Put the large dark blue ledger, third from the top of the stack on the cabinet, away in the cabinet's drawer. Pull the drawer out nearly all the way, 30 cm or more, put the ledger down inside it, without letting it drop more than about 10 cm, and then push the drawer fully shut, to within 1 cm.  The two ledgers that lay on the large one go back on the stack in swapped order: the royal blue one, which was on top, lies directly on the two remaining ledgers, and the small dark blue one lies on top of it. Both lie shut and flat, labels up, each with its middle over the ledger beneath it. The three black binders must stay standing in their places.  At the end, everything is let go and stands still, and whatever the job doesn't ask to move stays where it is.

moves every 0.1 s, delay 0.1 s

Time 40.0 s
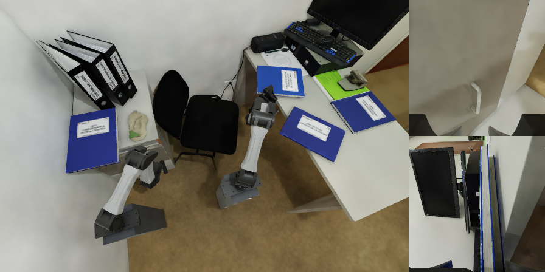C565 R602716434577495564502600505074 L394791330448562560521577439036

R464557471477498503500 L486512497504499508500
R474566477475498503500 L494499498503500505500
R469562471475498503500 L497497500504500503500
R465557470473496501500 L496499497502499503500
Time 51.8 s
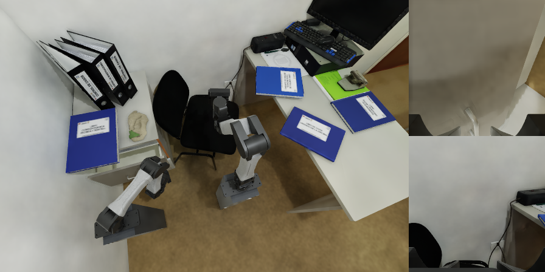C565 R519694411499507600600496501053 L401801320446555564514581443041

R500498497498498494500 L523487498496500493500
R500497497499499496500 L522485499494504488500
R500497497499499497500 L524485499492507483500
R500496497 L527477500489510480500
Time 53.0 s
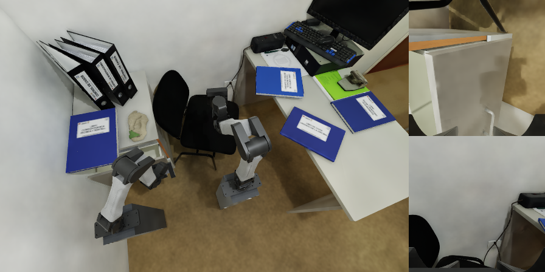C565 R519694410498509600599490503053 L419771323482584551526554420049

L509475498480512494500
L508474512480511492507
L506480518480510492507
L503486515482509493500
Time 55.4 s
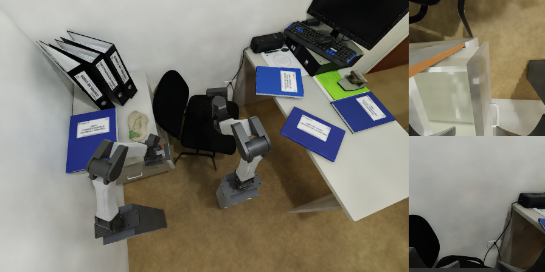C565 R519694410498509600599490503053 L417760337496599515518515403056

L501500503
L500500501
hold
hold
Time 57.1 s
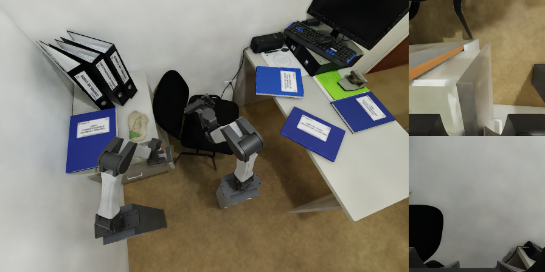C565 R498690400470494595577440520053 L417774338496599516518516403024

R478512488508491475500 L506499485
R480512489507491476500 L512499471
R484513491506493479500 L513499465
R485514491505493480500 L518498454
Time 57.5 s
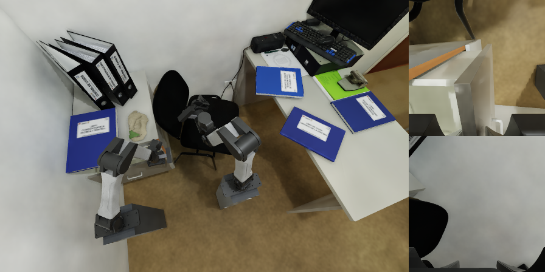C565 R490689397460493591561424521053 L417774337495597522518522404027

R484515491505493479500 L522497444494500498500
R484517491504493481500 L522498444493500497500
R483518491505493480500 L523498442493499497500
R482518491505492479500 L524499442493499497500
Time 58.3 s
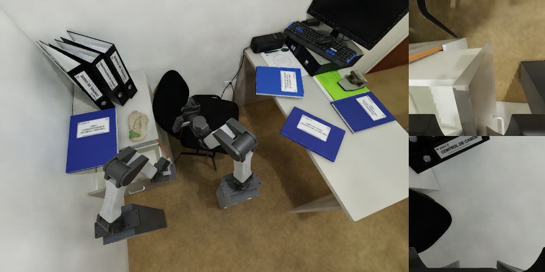C565 R480688391446496584533407516053 L425773311492598519516521403027

R481518491504492478500 L523500453496498495500
R479518491505492477500 L525500451496497494500
R482516493504493479500 L522500459497497494500
R487515497502495485500 L523500462496497493500
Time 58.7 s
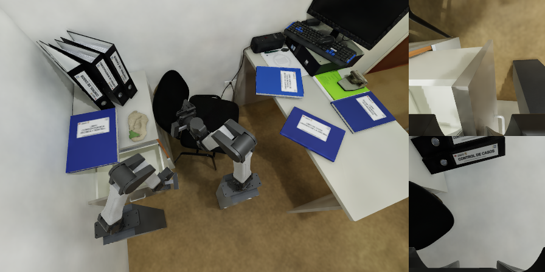C565 R474689388439501579515402512053 L429773299490598519514521403027

R493514501500498490500 L524500465495497493500
R497512503499499493500 L520499475496496493500
R497512503498499494500 L520499476496497493500
R497512503498499495500 L520499477496497493500
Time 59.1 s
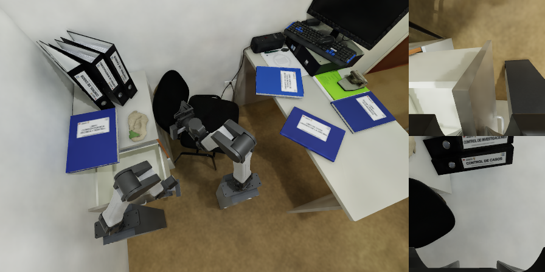C565 R473690387438503578510401511053 L432774291491598517515518403027

R497511503498500496500 L519498477497497493500
R498510503498500497500 L517498481497498493500
R499510502498500497500 L518498482496498493500
R500509501498500498500 L518498485496498493500
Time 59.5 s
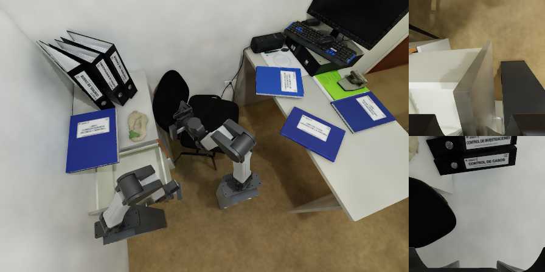C565 R473691388437505578507401512053 L433774287491598517516518403027

R500505501 L518498485496499493500
R500502500 L519498482496500493500
R500499500 L520499480495500493500
L521499477493500492500
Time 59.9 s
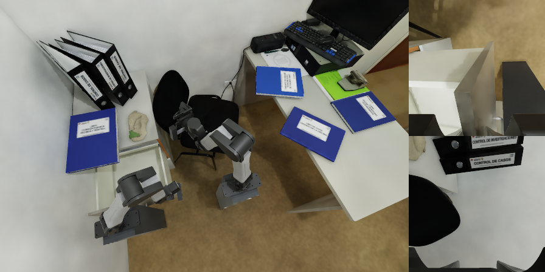C565 R472693388437507578506401514053 L434773287489597521517522404028

L521500476492500492500
L520500476490500491500
L520501476490501491500
L520501476489501491500
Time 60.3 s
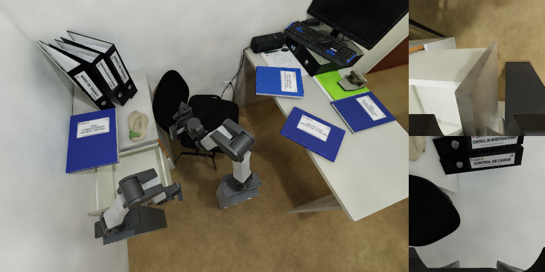C565 R472693388437507578506401514053 L434773287488597523518525405028

L519501476489501491500
L519501476489501491500
L520501476489501491500
L519501476489501491500
L520501476489502491500
L520501476489502491500
L519501476489502491500
L519501476488502491500
L519501476488502491500
L515501483488502491508
L510501489488502491508
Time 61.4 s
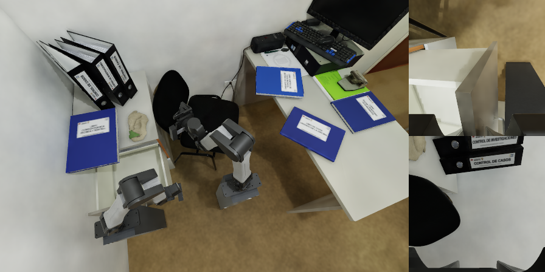C565 R472693388437507578506401514053 L434773286489597522518524405032

L505501497490502491514
L500500506492501492508
L499484506496501494506
L500467504498502496500
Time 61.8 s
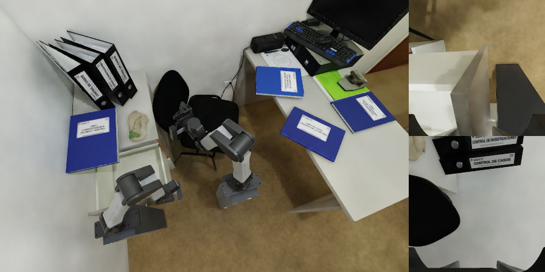C565 R472693388437507578506401513053 L433774287494599513520514403047

L503454501500502497500
L502464499
L492466496499499501500
L482465491498497503500
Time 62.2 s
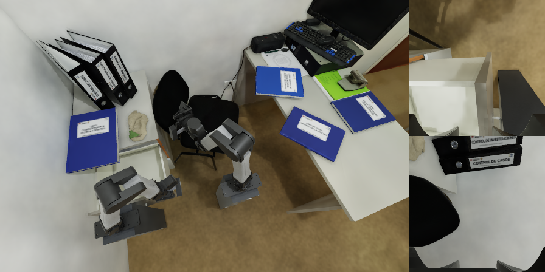C565 R472693388437507578506401513053 L437762290501599516520516403046

L479458491499495503500
L477454496501492500500
L473456498502489500500
L467458496502487501500
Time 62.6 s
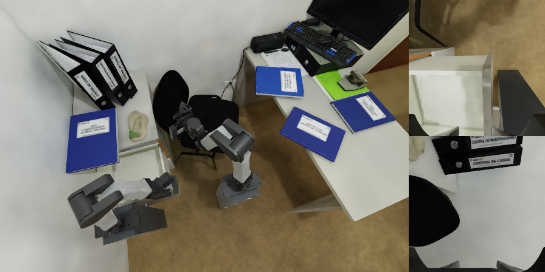C565 R472693388437507578506401513053 L435750290503598518525517405046

L472473492500491503500
L472473491500491503500
L470472492501489503500
L467463495503486501500
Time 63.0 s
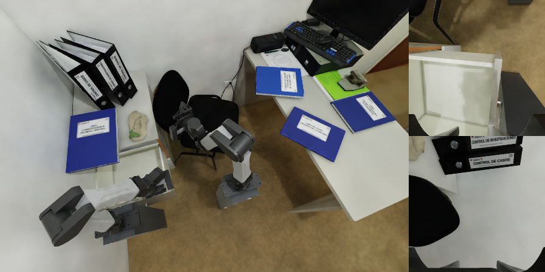C565 R472693388437507578506401513054 L428738292504598522535519408046

L475472495503489502500
R493502490501499499500 L475472495502490502500
R486504481501498499500 L475469496502489502500
R481506473501497498500 L473460501504487500500
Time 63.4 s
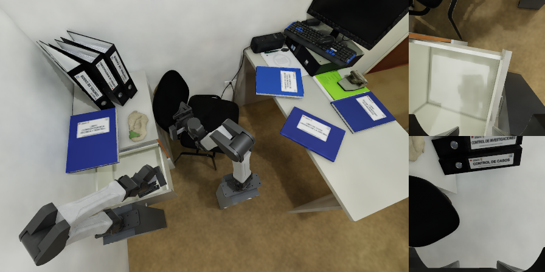C565 R470692386436506577506401513054 L422729292503597525545521413046

R487508478 L481467502504490499500
R491512480500500497500 L480468501504490500500
R493515479501501496500 L477468497502489501500
R491518474501501495500 L474461498504487500500
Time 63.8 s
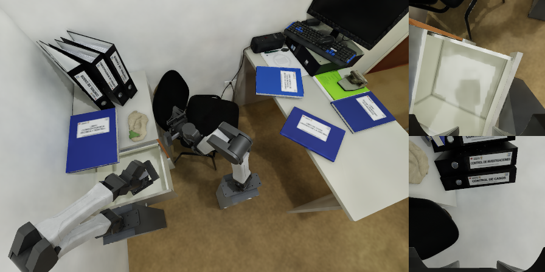C565 R463691379432503573507401511054 L417719294503595531555524420046

R493518479500501494500 L481468499504491500500
R493517478500501495500 L481469499504491499500
R493515478501502495500 L477469497503490499500
R491517476501502495500 L474464498504488499500
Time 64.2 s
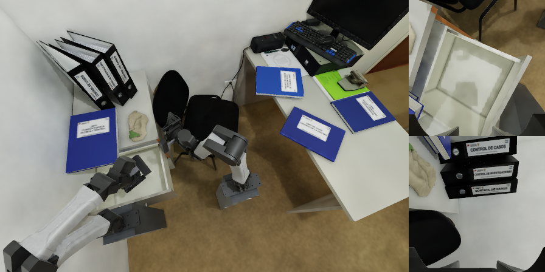C565 R457693371430504571506401511054 L411709296502593536565527429046

R486518470502500494500 L476459500507488497500
R485516470502500494500 L476459499508488497500
R487513474502501495500 L477465497506489497500
R485511473503501496500 L477466496506489496500
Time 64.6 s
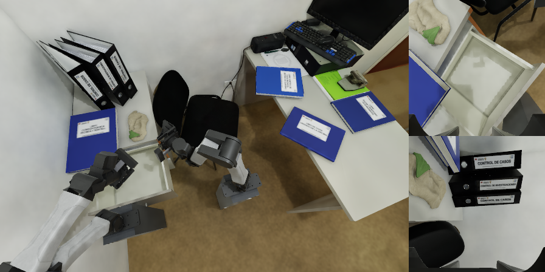C565 R450697360426506567501401510054 L403695298498589546576531443046

R483509473503501497500 L477466496507489495500
R485508476503501497500 L480470496507490496500
R484509474503501497500 L481468497509490496500
R483509474503501497500 L480467498509490495500
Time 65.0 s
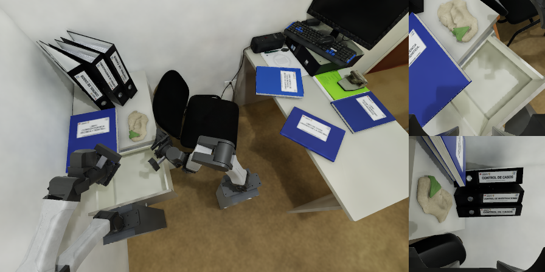C565 R444699352424506565500400509054 L396686299496585552584531456046

R485509476503501497500 L482471498508490495500
R484510474503500496500 L481468499509490495500
R484511473503501496500 L482468499510490495500
R485510477503501496500 L484471498509491495500
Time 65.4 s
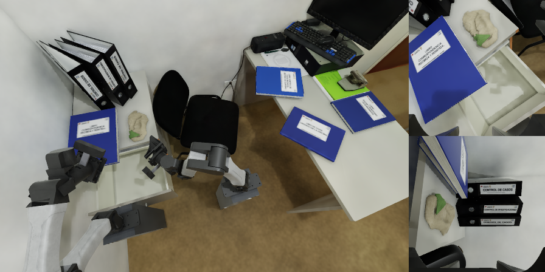C565 R435700341422505562499400506054 L387675301491579561591531473046

R482513475503501495500 L483470499509490495500
R480516476503501495500 L484470500509490494500
R481517480503502494500 L485473500508491494500
R478521479503502494500 L485471501509491494500
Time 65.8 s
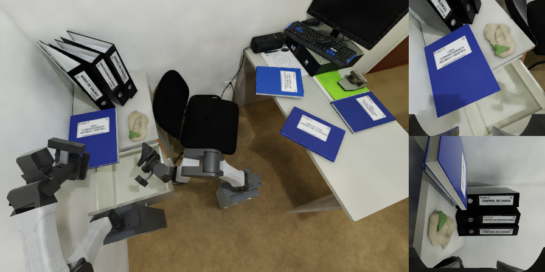C565 R426701332420502560500400505054 L380665302485572567595529489046

R477523481503503493500 L485471501509490494500
R476524483503503493500 L486472501508490494500
R474527484503503493500 L486472501509490494500
R472529485503504493500 L486473500509489493500
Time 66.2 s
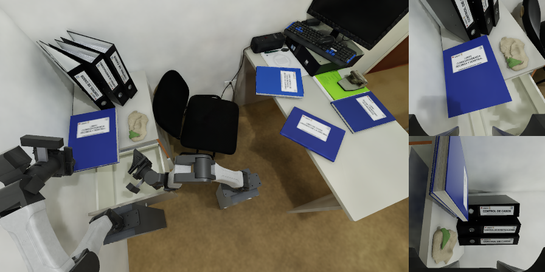C565 R417704326419501559501400503054 L373655303480566572597526503046

R470531487503504493500 L485472500509488492500
R469532487503504492500 L486472501510488492500
R469533487503505492500 L486472501510489492500
R468533487503505493500 L486472500510489492500
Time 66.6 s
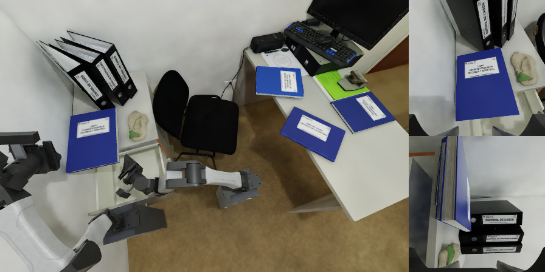C565 R404709321420499560503400502054 L366646304474560575596520518046

R480529492503504492500 L492480500507492493500
R480531492503504491505 L493481501508492493500
R479531492503505491505 L493481500508491493500
R473531491503505493500 L489478500508489493500
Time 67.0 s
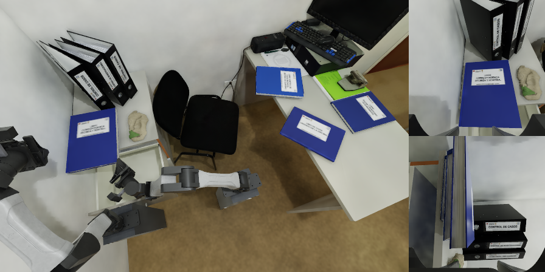C565 R394713319422497562505400502059 L361639305469555577595514528046

R479532490503503492500 L491479500507491494500
R490530493503502490500 L493482500507492494500
R496529496502500489500 L494486499506492494500
R501524499502500490500 L495488499505493494500
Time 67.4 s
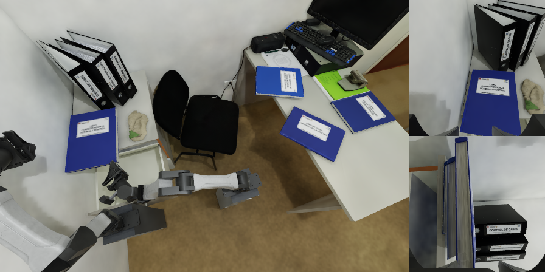C565 R388716317424497564504400500058 L356632306464550578592509537046

R501519500502500492500 L497489499504494494500
R501517500502500493500 L498492498504495495500
R501517500502500493500 L499494497503495495500
R501516499502500494500 L500494497503495495500
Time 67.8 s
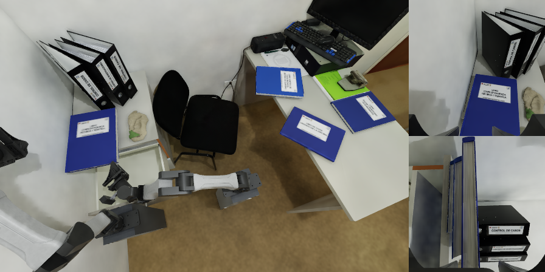C565 R389717317423499564501400500058 L353629306461549578591505542046

R501512500501500495500 L499492498503496496500
R501506500 L498493498503496496500
L500496498502497497500
R500497500 L503499498501498497500
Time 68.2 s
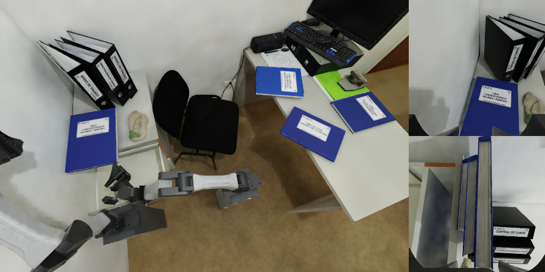C565 R389721317424502564496400499058 L352626307459547578589503545046

R500497499 L504501498501498497500
R500496499 L504501497501498497500
R500497500 L504501497501499497500
R500497500 L504501497
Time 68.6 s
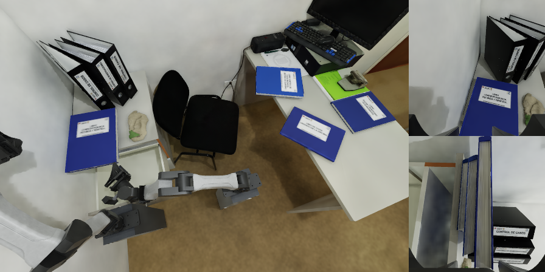C565 R389721317424502564496400499058 L352626307459547578589501545046

R500497500 L504501497
R500497500 L503500498
R500497500 L503500498
R500497499 L502499498
